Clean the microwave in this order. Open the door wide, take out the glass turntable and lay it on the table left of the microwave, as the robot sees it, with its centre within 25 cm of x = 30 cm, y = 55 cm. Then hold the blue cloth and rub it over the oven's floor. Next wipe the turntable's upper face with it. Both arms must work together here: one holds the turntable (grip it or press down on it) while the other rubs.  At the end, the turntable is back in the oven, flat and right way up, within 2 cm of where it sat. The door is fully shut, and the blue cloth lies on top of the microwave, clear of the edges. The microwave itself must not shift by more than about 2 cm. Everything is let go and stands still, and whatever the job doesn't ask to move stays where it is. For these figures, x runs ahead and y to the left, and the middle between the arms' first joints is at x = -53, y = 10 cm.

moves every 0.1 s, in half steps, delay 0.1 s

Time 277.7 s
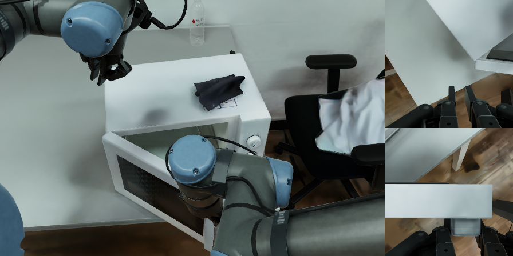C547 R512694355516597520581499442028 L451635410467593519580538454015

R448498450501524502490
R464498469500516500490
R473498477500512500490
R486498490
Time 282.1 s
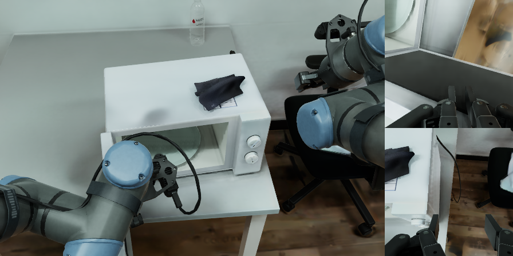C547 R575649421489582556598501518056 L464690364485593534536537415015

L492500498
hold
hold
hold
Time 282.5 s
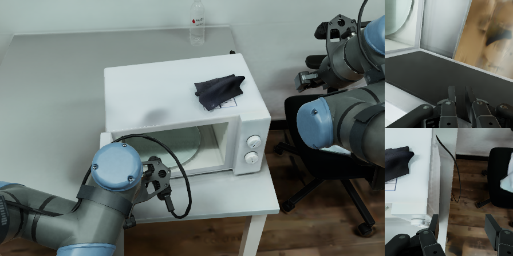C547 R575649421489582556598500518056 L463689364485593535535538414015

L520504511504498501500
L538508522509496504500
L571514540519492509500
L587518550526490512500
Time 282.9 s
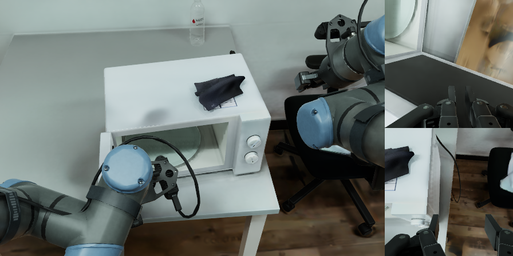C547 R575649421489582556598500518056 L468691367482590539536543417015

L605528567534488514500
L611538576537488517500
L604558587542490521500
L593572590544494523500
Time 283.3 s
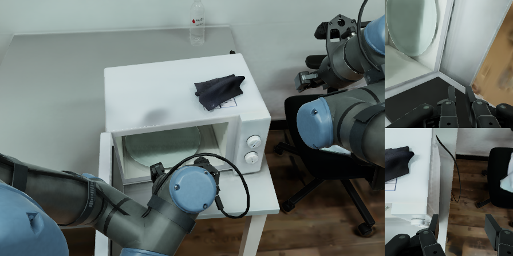C547 R575649421489582556598500518056 L488697380470577556536564432015

L576588593546498523500
L570592593545500525500
L554592593541500524500
L541588594538500522500
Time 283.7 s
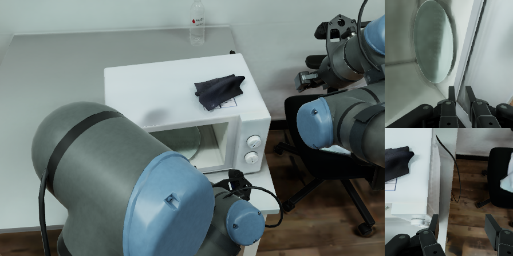C547 R575649421489582556598500518056 L501712397460553575525585454015

L511572589527500515500
L490560582520500511500
L470544573511500507500
L467540568509500506500
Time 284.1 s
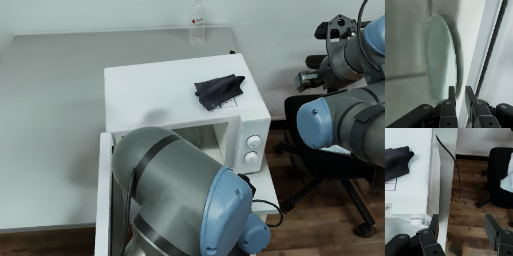C547 R575649421489582556598500518056 L501724412456538582518593467015

L471530551505500503500
L478524538
L489512518
L496506509
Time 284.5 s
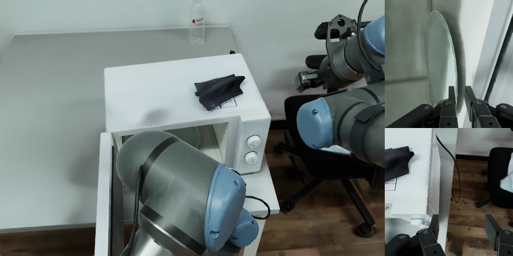C547 R575649421489582556598500518056 L496728420456535582517594469015

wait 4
L494504509
L487508520502500500500
L481510526
L481510528
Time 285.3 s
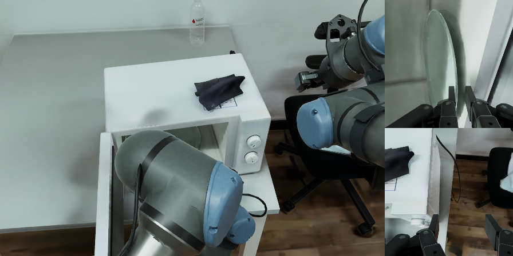C547 R575649421489582556598500518056 L495729423456534583516594470015

L484506523
L487504521
L490504514
L491504512
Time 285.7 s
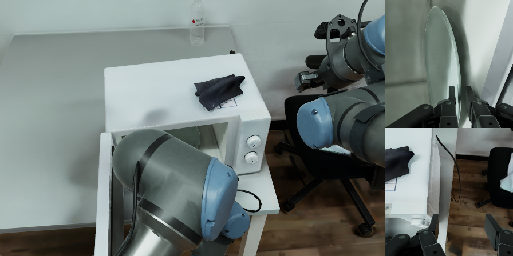C547 R575649421489582556598500518056 L493730427456534583516594470014

L491504510
L491504510
L493504511
L493504511
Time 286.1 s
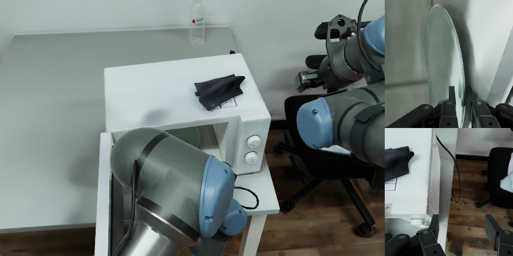C547 R575649421489582556598500518056 L492730428456534583516594470014

L494504507
L495504503
L498504500
L498504500
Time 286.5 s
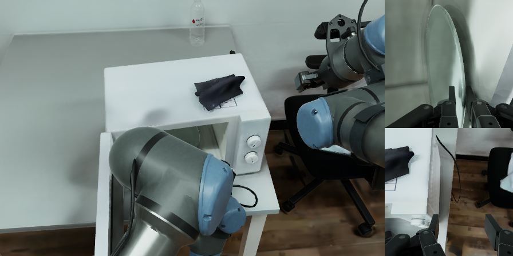C547 R575649421489582556598500518056 L491730429456534583517594470014

L498504500
L498504500
L498504500
L498504500
L498504500500500502486
L498504500500500502486
L498504500500500502487
L498498500500500500493
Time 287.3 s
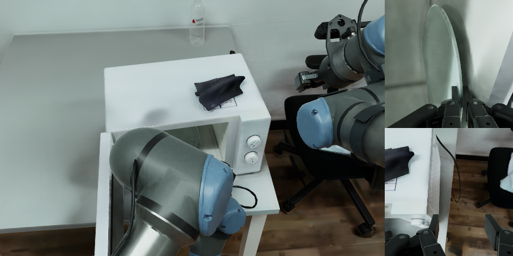C547 R575649421489582556598500518056 L491730429455534583516594470008

L498498500500500500493
L498498500500500500493
L500478500504500501493
L500458498505500503493
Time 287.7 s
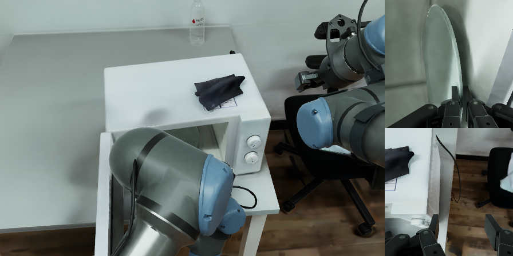C547 R575649421489582556598500518056 L491730429455534583516594470008

L501434496507500504493
L503430495507500504493
L504426483509500504493
L507428471509500506493
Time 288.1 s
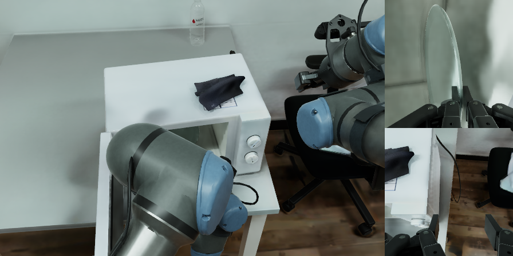C547 R575649421489582556598500518056 L491721428455530584513595473008

L515444438507500504493
L521460413
L527480389
L525484387
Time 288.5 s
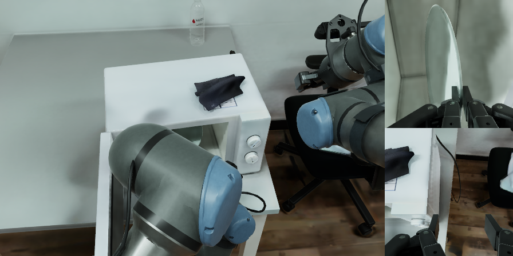C547 R575649421489582556598500518056 L494712414454526585511597477008

L526490385
L526488385
L526488385
L526488385
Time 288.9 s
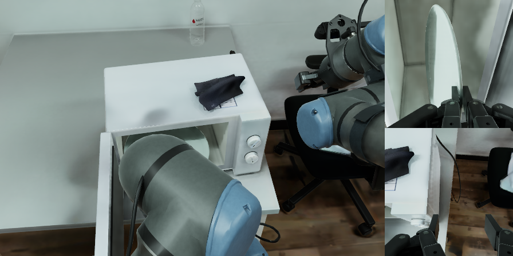C547 R575649421489582556598500518056 L499710393454526585511597476008

L523486386498502500493
L523484386
L520482402497502497493
L517482414
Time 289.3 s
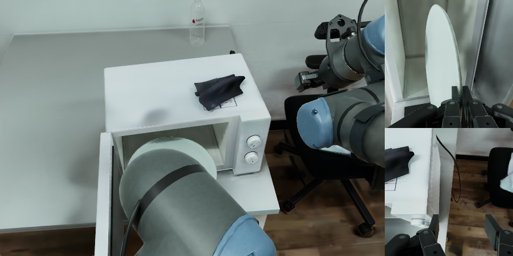C547 R575649421489582556598500518056 L503709373455527585511596475008

L510486441
L509490455498502500493
L505494481
L502494492
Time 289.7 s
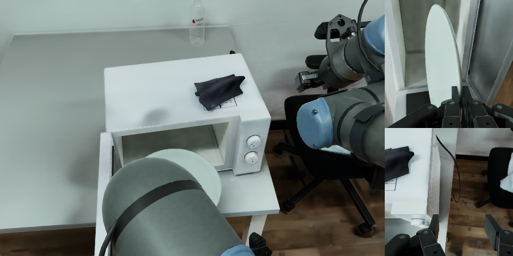C547 R575649421489582556598500518056 L504707365456529585512596474008

L502498500
hold
hold
hold
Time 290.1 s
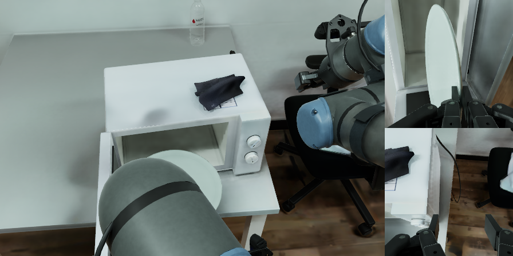C547 R575649421489582556598500518056 L504707364456529585512596473008

hold
L500476502
L498454501499500498493
L496420501497502497493
L496406501493502494493
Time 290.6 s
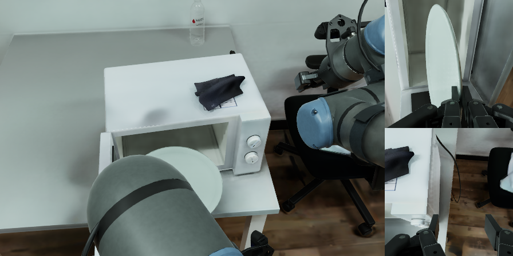C547 R575649421489582556598500518056 L504700364457530585513595472008

L495378503491502496493
L493364502491502494493
L491350502491504494493
L491348502491504494493
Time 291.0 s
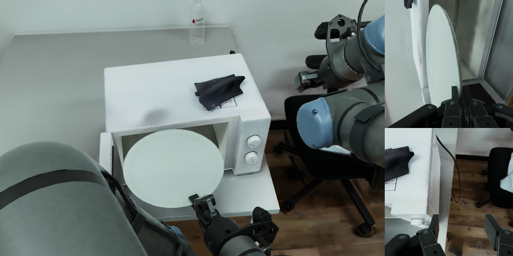C547 R575649421489582556598500518056 L503680365459535584515594468008

L479348509489504495493
L468350515489504495493
L434370527491508494493
L411388536493510494493
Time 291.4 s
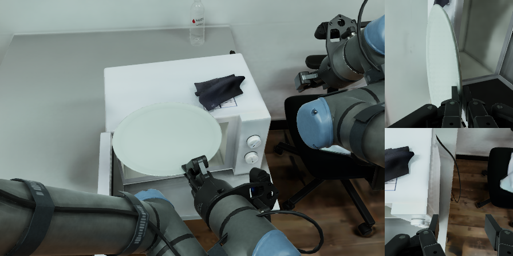C547 R575649421489582556598500518056 L498650367463543583517590461008

L377430548495510497493
L368456552494510499493
L357486556496512499493
L357494556498512500493
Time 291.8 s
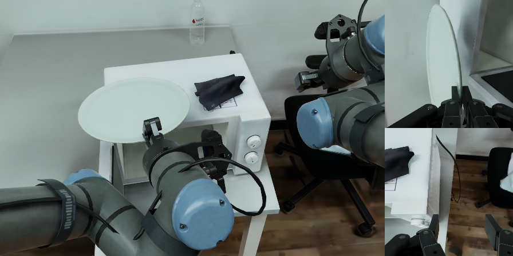C547 R575649421489582556598500518056 L478641375469546583516589457008

L354500557498512500493
L356500558498512500493
L356498558498512500493
L357500556500512500493
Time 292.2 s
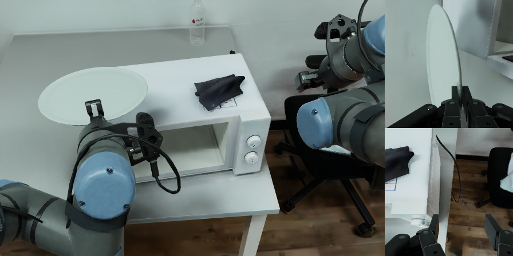C547 R575649421489582556598500518056 L449640387476547585513588454008

L357498556498512500493
L357500556499512498493
L356498558499512498493
L356502558500512500493
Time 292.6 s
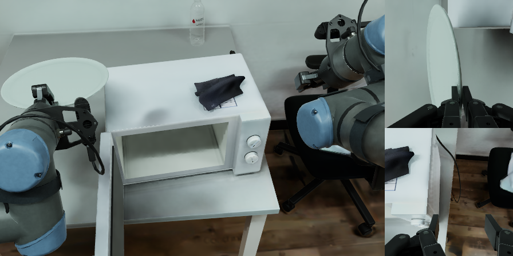C547 R575649421489582556598500518056 L423640397483548586510587453008

L356504558498512500493
L356508558498512500493
L362528559498510500493
L370548559498510500493
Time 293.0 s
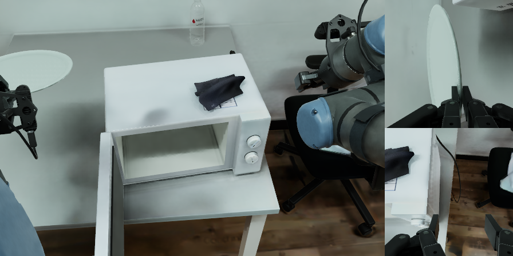C547 R575649421489582556598500518056 L397642407489549586507587451008

L394586557498508500493
L409606552498508500493
L444636544498506500493
L462642538
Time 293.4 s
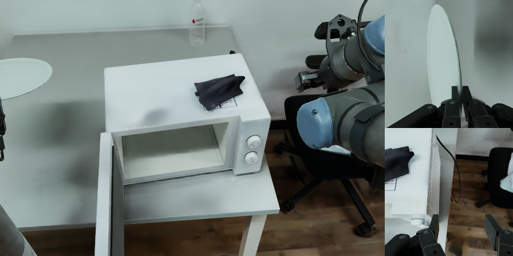C547 R575649421489582556598500518056 L380659417493551586504586450008

L489654530497502497493
L493654527
L500654525
L499650522498500500493
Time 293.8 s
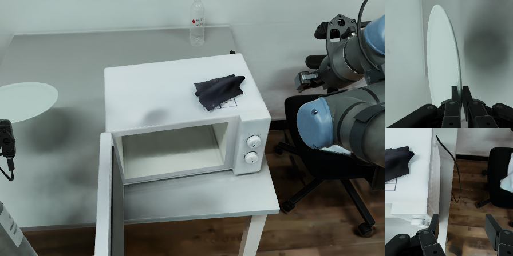C547 R575649421489582556598500518056 L378687422494552585505585448008

L502634511
L502620499
L504596484
L504584476
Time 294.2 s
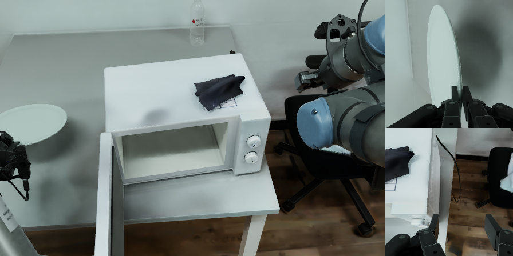C547 R575649421489582556598500518056 L378709422493553585505585447008

R482502506499494498500 L503570472
R466504514499490498500 L505566470
R440508527497482497500 L504558474
R428510534496480499500 L504556476
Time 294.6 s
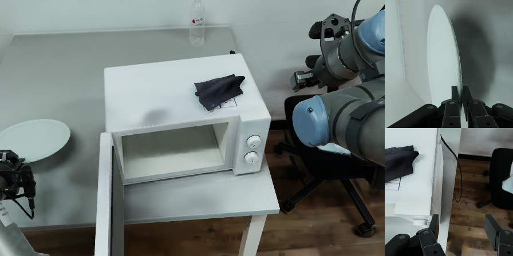C547 R570650423487583555597500523056 L378721417493553585505585447008

R405512543494472499500 L503552480
R394514546495468497500 L502550482
R383516552493464496500 L503544486
R380516555493464496500 L503540488
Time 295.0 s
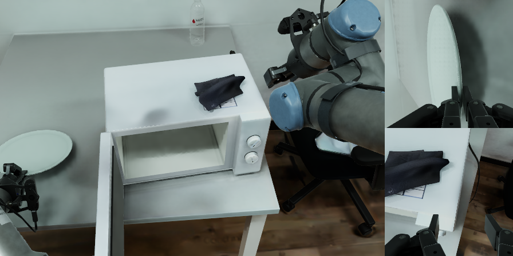C547 R552652431479585549591499541056 L378730414493553585505585447008

R387516551493466496500 L504534491
R398514545495470497500 L502534492
R422512535497476497500 L504530493
R433510529496480499500 L501530494
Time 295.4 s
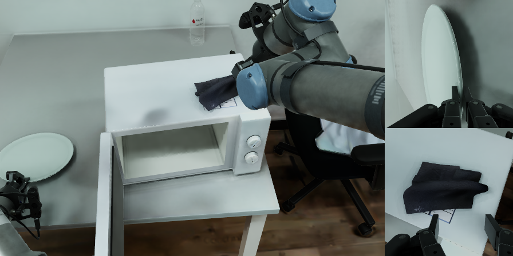C547 R534655440472587541582499557056 L378736413493553585504585448007

R454508520496486499500 L503528495
R466504514498490500500 L501526496
R484502506 L503518497
R491500502 L503510497
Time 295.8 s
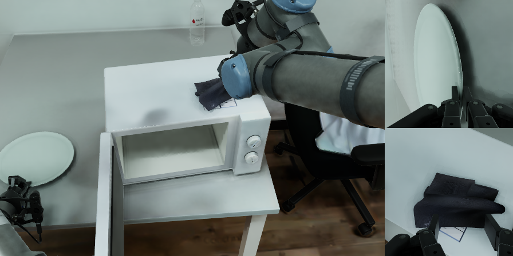C547 R527656442470588538578500563056 L378739412493552585504585448008

L503506497
L502504499
L502504499
L502504499
L502504499
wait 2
L502502499500500500514
L502502499500500500508
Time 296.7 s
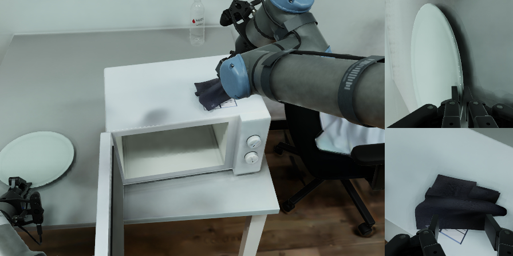C547 R527656442470587538578500563056 L379740412493553585505585448008

L500500500500500500508
L500498500
L501498486
L503498472
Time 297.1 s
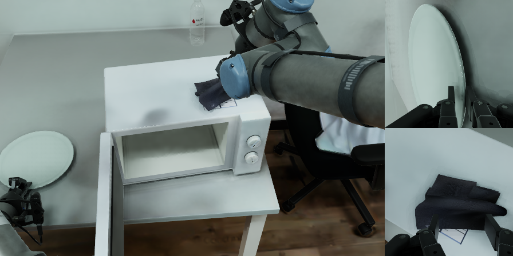C547 R527656442470587538578500563056 L379740411494553585505585448016

L503498462
L503498462502502500500
L503496464504502501500
L502496467
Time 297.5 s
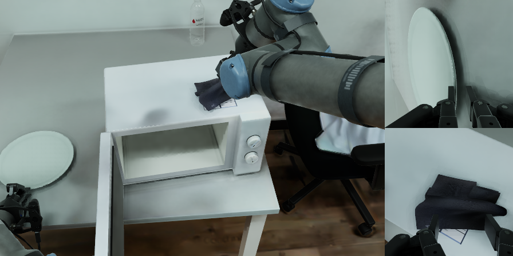C547 R527656442470587538578500563056 L379740405494552585504586449016

L503498480
L502498492
hold
hold
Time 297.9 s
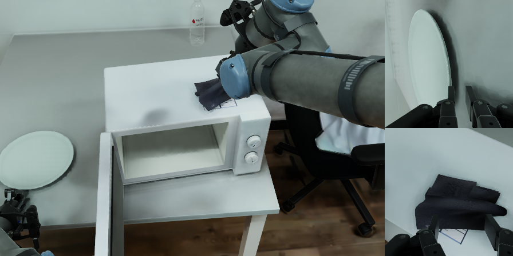C547 R527656442470587538578500563056 L380739402494551586504586449016

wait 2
R487510520496498499500
R475518537
R453534569493498494500
R443542583491498494500
R444558577491498494500
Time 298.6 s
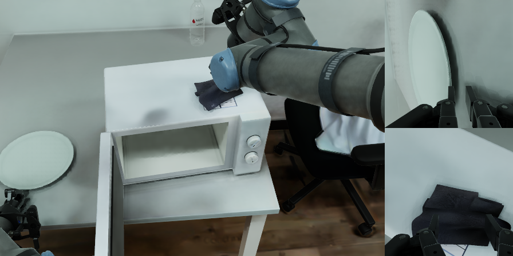C547 R521660450471589535577500564056 L380739402494551586504586449016

R460570556495498497500
R481574526
R490568514
R515542487500512500500
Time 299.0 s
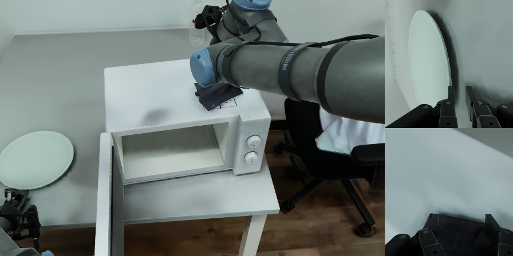C547 R514672460472591532576501565056 L380739402494551586504586449016

R531522473500522500500
R545504459500544500500
R547500460500558498500
R542500455500566500500
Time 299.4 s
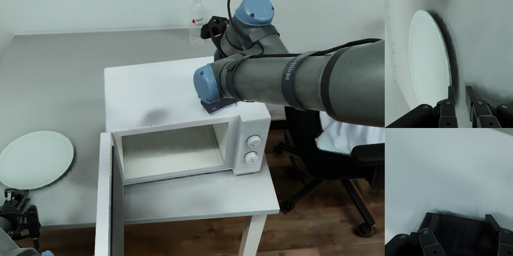C547 R519675455478591536586501551056 L380739402494551586504586449016

R538498454500562500500
R526500451500538500500
R518498451500518500500
R508500467
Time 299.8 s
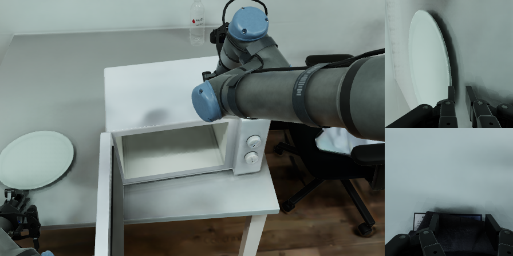C547 R526675446491591541598500520056 L380739402494551586504586449016

R504498484
R502476500
R502452500
R501418494505506505500
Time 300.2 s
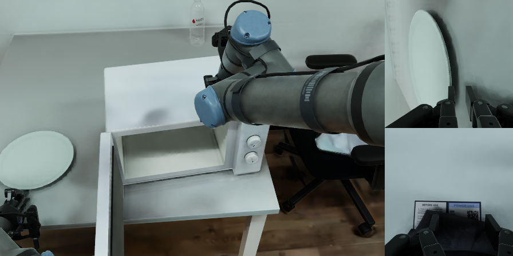C547 R526672444491591541598501520056 L380739402494551586504586449016

R499404485509512513500
R498430465518526529500
R500466451521534540500
R500496440526540547500
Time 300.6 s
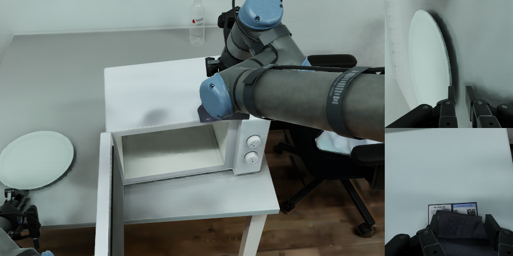C547 R525660439484585550599514507056 L380739402494551586504586449016

R499494444526540547500
R499498444526540547500
R501496445526540547500
R501496443528540548500
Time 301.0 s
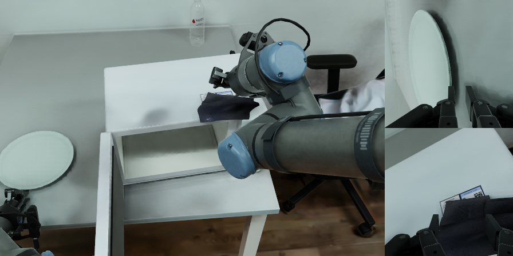C547 R525659429476569568590543488056 L380739402494551586504586449016

R501496443528542546500
R500498442526542547500
R500500442526540547500
R502510449527536550500
